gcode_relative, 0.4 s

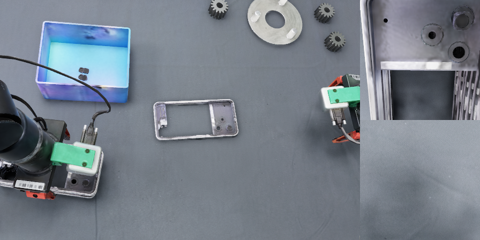R 372 -252 64, -1 19 -98, 100 -2 -1, 93. L 302 290 71, -4 -18 -98, -98 22 0, 93. Camera 163 197 696, 31 -19 -93, -9 -98 17

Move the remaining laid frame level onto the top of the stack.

T1 G91 G1 X0.0 Y0.0 Z0.0 A0.0 B0.0 C0.0 S94.0
T2 G91 G1 X10.5 Y-22.9 Z23.9 A0.0 B0.0 C0.8 S94.0
